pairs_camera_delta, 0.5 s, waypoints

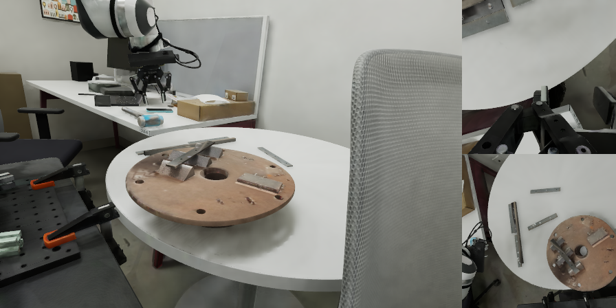R -266 -185 900, 1 85 52, -94 19 -29, 48. Camera 298, 9 -94 -34

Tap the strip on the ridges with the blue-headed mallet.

position x=-95 y=-52 z=+211 rotation rx=+5.8 ry=-18.5 rz=-11.9 grip=-1
